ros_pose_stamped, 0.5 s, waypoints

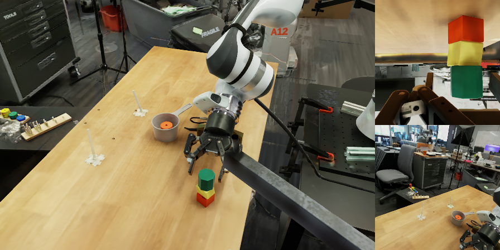R 418 320 77, -2 93 -37, -100 -2 1, 72. Camera 280 808 639, 27 -73 -62, -94 -35 0
pose: {position: {x: 0.4177, y: 0.3200, z: 0.0771}, orientation: {x: -0.588, y: 0.582, z: 0.404, w: 0.390}}
gripper: {position: 0.0717}

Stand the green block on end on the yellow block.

pose: {position: {x: 0.4135, y: 0.2621, z: 0.1385}, orientation: {x: -0.592, y: 0.578, z: 0.405, w: 0.389}}
gripper: {position: 0.0884}
